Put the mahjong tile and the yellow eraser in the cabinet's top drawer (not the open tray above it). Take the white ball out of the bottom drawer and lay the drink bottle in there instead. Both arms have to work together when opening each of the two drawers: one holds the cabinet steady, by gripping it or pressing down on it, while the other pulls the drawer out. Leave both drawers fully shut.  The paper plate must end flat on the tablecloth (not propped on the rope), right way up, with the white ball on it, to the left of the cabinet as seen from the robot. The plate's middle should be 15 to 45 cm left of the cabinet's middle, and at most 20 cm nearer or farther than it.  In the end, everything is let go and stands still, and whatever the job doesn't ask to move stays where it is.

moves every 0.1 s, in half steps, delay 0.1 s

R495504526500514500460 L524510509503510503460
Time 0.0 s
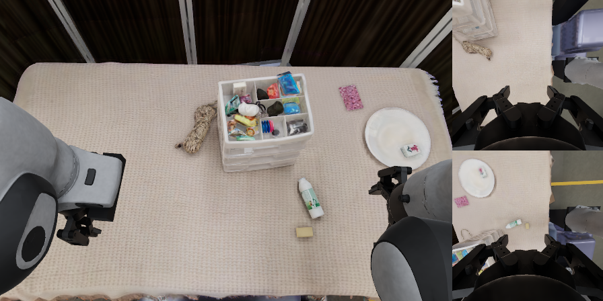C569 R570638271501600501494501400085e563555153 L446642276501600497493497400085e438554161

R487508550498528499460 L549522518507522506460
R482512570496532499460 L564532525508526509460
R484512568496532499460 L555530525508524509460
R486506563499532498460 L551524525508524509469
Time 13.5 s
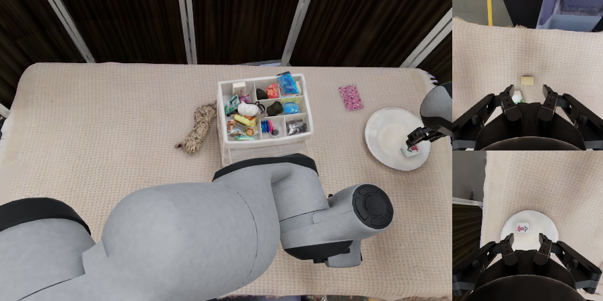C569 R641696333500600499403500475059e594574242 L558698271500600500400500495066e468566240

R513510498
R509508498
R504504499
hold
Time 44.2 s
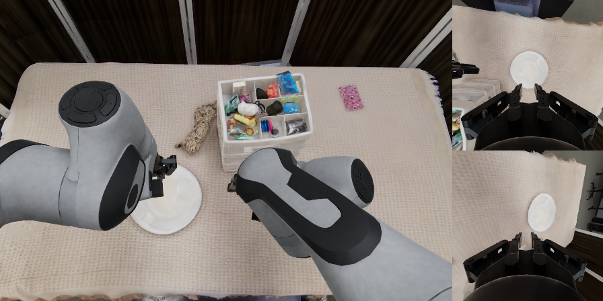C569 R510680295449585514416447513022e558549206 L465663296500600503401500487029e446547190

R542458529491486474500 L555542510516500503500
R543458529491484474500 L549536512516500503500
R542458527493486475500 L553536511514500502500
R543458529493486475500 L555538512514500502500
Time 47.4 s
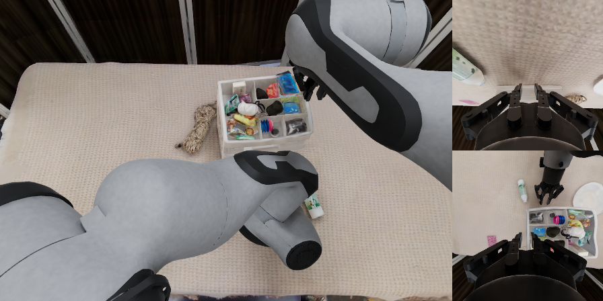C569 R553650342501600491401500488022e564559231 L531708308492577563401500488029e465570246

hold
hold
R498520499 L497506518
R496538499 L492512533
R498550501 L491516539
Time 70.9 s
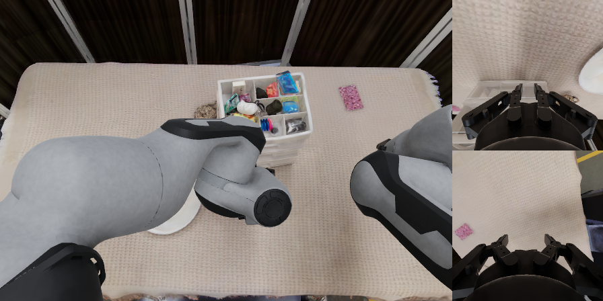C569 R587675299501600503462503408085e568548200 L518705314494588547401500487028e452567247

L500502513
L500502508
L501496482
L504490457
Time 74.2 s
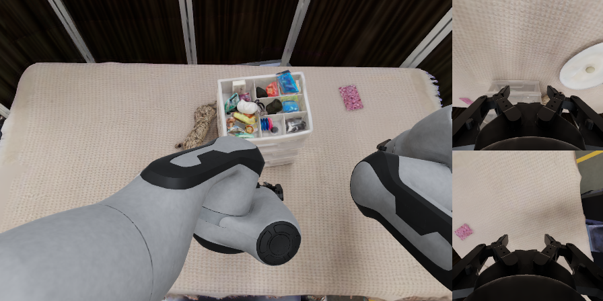C569 R587675299501600502462503408085e568548200 L518689298495588547401500488085e453554225

hold
hold
hold
hold
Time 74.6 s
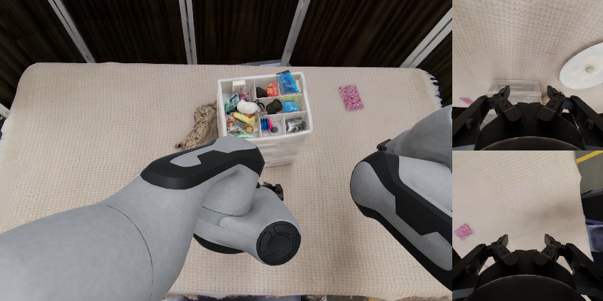C569 R587675299501600502462503408085e568548200 L518689298495588547401500488085e453554225

done
